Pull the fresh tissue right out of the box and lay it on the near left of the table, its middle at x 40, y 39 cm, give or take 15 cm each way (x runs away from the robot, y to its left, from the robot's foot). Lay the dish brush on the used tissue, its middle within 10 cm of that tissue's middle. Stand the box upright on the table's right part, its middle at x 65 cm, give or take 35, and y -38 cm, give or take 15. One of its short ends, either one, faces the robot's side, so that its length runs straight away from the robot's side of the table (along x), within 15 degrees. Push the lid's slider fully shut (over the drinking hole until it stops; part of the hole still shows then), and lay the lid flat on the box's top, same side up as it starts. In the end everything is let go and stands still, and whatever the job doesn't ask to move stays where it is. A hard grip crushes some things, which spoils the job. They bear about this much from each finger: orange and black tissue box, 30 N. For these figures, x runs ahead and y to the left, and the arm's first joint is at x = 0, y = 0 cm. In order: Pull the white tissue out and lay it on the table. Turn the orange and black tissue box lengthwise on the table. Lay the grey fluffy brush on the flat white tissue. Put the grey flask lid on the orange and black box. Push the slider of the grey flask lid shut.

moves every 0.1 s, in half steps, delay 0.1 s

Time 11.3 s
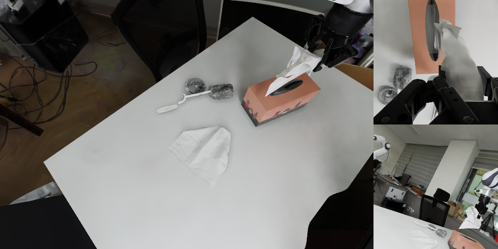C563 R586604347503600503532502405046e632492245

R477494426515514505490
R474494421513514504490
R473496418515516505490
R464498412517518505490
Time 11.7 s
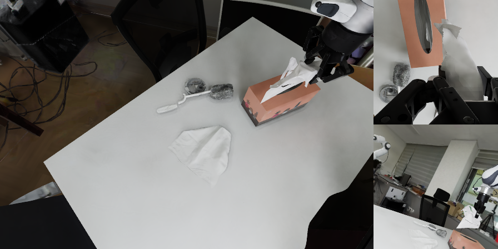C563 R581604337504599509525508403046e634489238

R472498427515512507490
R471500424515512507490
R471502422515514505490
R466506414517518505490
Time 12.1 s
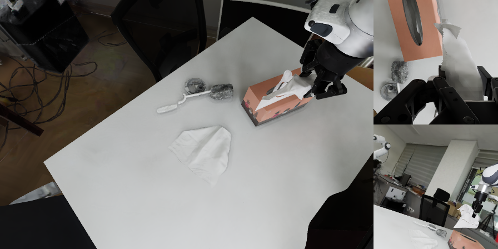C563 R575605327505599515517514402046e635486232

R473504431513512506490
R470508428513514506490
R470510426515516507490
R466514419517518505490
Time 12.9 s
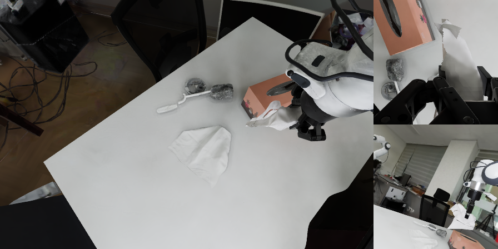C563 R565609307510596526502526403046e636485225

R474518436510512507490
R470522432510512507490
R470526434513514506490
R465532424515516505490
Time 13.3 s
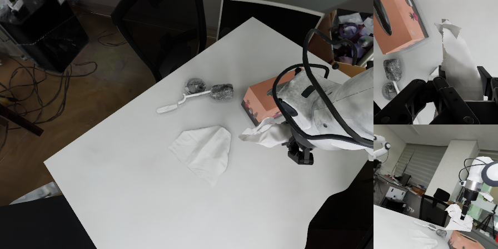C563 R560612298512594531494532405046e635485224

R473528439509512505490
R471534437510512503490
R471536437510516503490
R468540427512518502490
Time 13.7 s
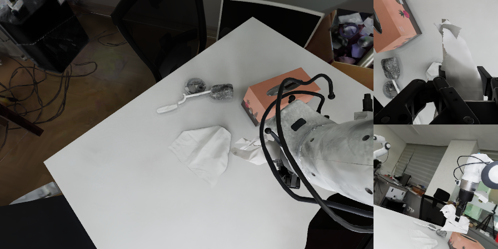C563 R555616288513592536487538408046e632485223

R476532442508514500490
R472532441509514499490
R468532442511516499490
R459536435513518500490
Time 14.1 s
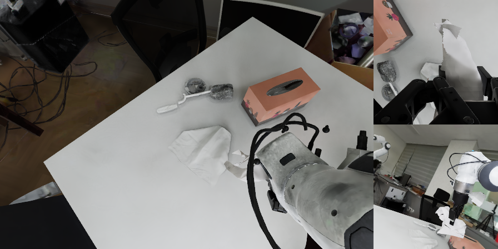C563 R551621279515590540480542412046e627487223

R466528448511512499490
R464532445511514499490
R463534443511516499490
R457540435513518500490
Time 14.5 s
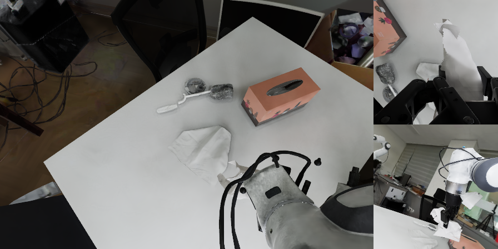C563 R547626270519588544473547416046e621489222

R466532448509514499490
R464538445509514499490
R463542445511516497490
R459548437513520498490
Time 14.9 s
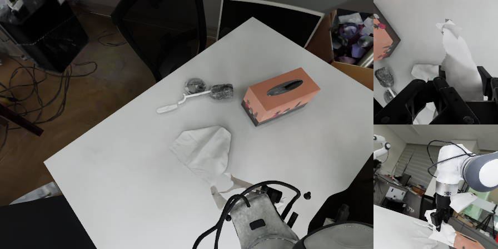C563 R542630261522585547467552421046e614493221

R465540450511514499490
R464548447507510498490
R466554448504506499490
R464560441502506499490
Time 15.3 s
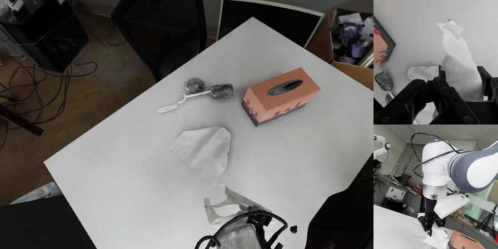C563 R537636253526583550462556427046e606498220

R472548454
R471554451
R471560451
R469570444
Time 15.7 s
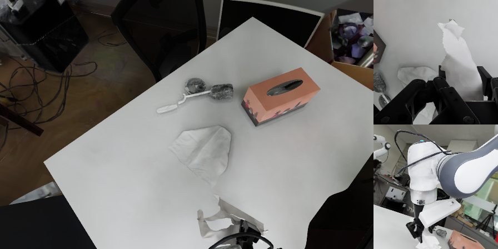C563 R533643245527582550460557428046e599504219

R475556457
R474560454
R473564452
R472568449
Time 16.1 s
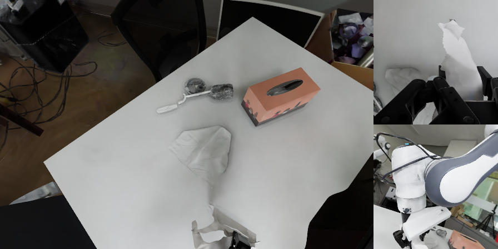C563 R529652239527582550460557428046e593510217

R470570447
R470572447
R470570447
R472570449
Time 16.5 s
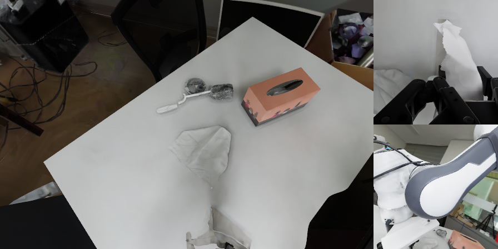C563 R525661232527582550460557428046e587518215

R480550463501500498540
R486532477501500498540
R493516488500500500540
R497506495498500499535
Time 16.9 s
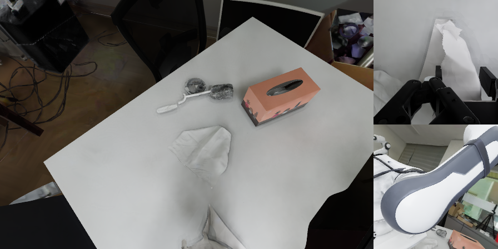C563 R522668227527582551461557428058e582524213

R501502496498500499525
R501502496498500499516
R503502497499500498506
R503502497
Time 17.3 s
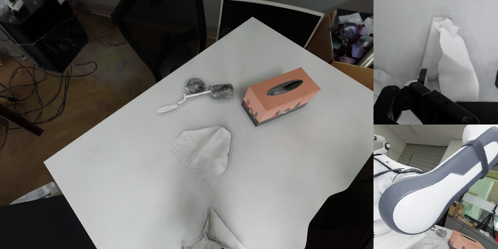C563 R522668227527582551460557428088e582525213

R503502497
R501502496
hold
hold
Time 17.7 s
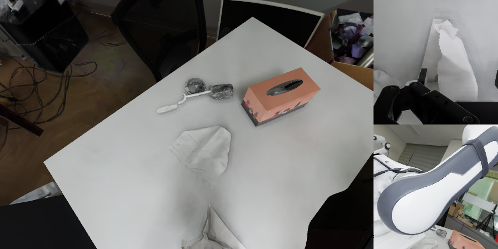C563 R522668226527582551461558428088e582525213

hold
hold
R493466483
R483432466
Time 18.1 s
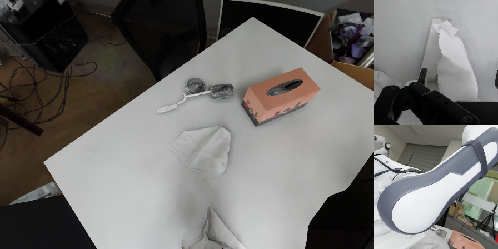C563 R522668226528582550460557428088e582525213

R477398458493500504500
R480374456488500507500
R491360468476500511500
R505356478468500515500
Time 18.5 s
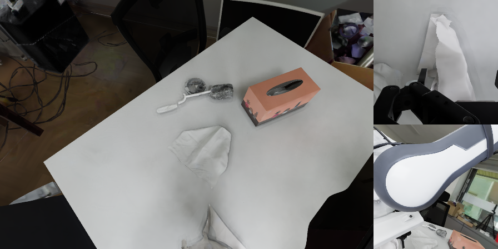C563 R516657220525584548459554427088e585520213

R519394491474500511500
R528436498481498507500
R528476496488498505500
R527500487491498501500
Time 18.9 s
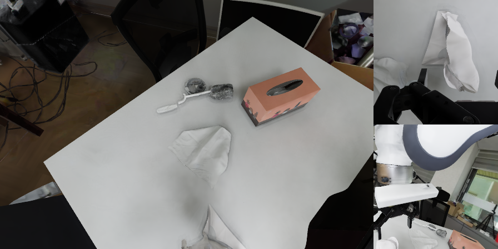C563 R515641220521589540456545422088e593509215

R521506486491498501500
R517504486493498502500
R511496493495498503500
R506492500
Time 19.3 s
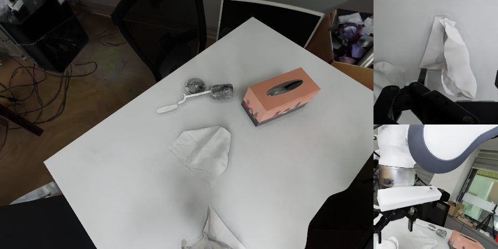C563 R517643218521590538457543421088e594508215

R503490503
R500494506
R499498504
hold
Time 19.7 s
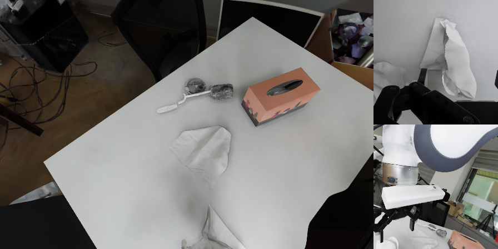C563 R518641218520591537456542420088e596506215

R498504499
R498504499
R497504497
R497504497
R497504497
R497504497
R496504499
R498504499
R498504501
R496502501
R496502501
R496500499
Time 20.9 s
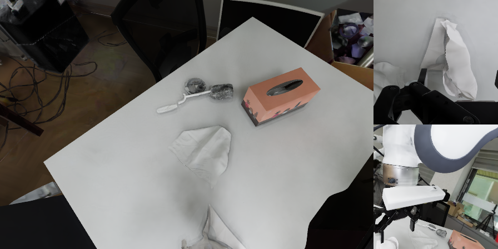C563 R518642219520591537457542420088e596506215

R496500499
R496500499
hold
hold
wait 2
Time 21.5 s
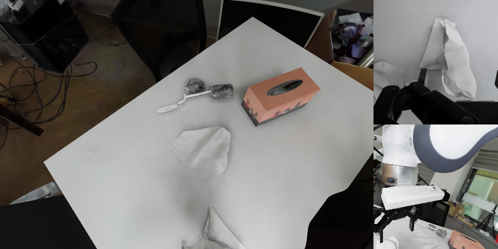C563 R518642218520591537457542420088e596506215

hold
R512500529499504502500
R522500557497508503500
R532500581496510505500
R535498569494508505500
R543492572494506505500
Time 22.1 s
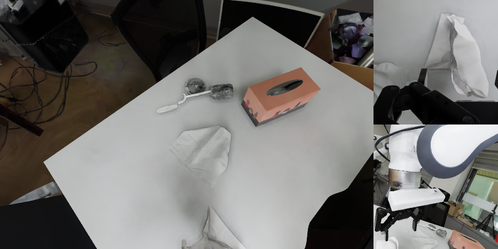C563 R518643226520591536453541422088e596506217

R549488573494506505500
R553486579494506506500
R548486563494504505500
R550486563493504504500
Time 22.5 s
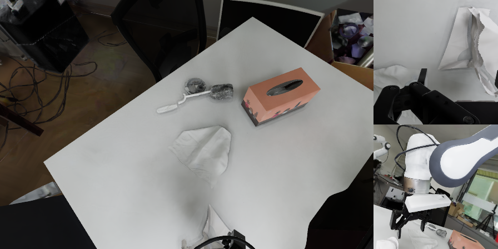C563 R522644238520592533448539424088e599504221

R551486566493506504500
R553486575492508506500
R546488560494506505500
R548488563494504505500
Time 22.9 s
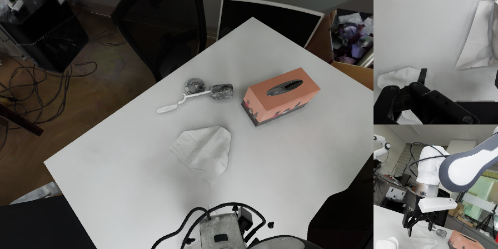C563 R527644249520593530444536425088e602502225

R550488563494506505500
R551488572492506506500
R546488556494504506500
R546488560494504506500
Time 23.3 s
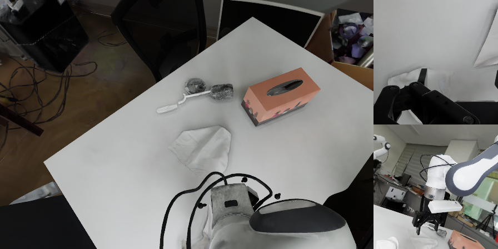C563 R531644260519594528441534427088e604501229

R548490563494506506500
R550490570492506506500
R544490555493506504500
R545490558494506505500
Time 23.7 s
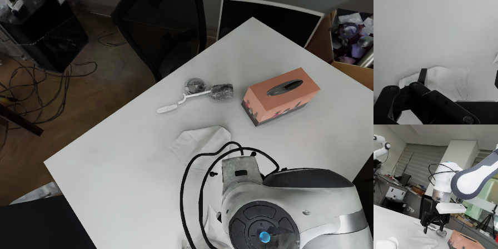C563 R535644271517595525437530429088e607500232

R545490560494506505500
R548490569494506506500
R541490552494504506500
R543490557494504506500
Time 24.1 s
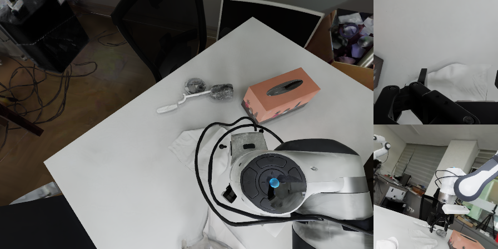C563 R540644282517596523433528431088e609500236

R543492559492506506500
R546492568492506506500
R538494553494504505500
R536494559494504505500
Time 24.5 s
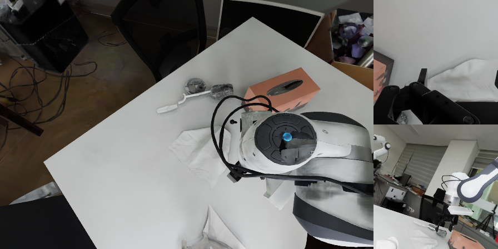C563 R545643293515597520429525434088e611500240

R533496562494506506500
R532496573494506506500
R526498560494504505500
R526502564494506505500
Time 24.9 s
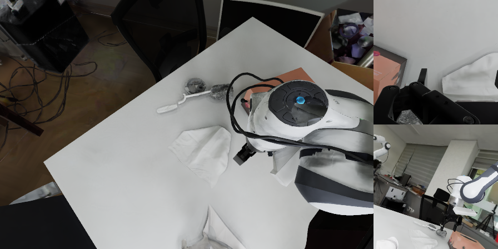C563 R550642303514597517426522436088e614500244

R525506568494506506500
R529508578494506506500
R522508563494504506500
R523508568494506506500
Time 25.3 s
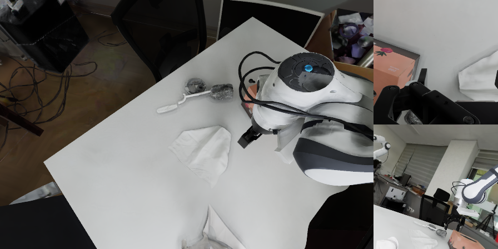C563 R555642314513598515423519439088e616501248

R522508572494506506500
R524506578494506506500
R521506563494504505500
R524508566494506505500
